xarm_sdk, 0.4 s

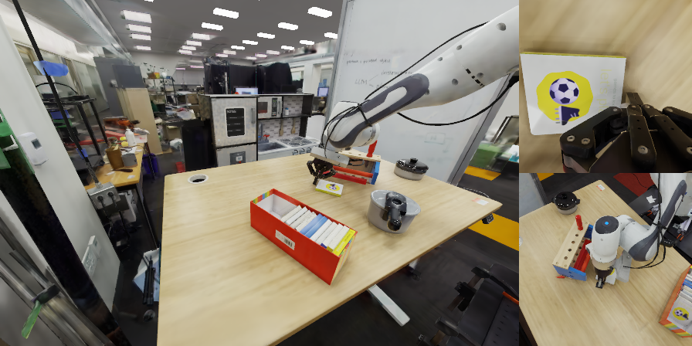R 715 72 14, 16 10 -98, 81 56 19, 2. Camera 241 647 406, 77 -46 -45, -50 -86 2
arm.set_servo_cartesian([714.8, 71.6, 14.3, 168.8, 0.5, 124.6])
arm.set_gripper_position(17)

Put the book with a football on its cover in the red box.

arm.set_servo_cartesian([666.8, 50.9, 19.2, 168.4, 0.3, 125.2])
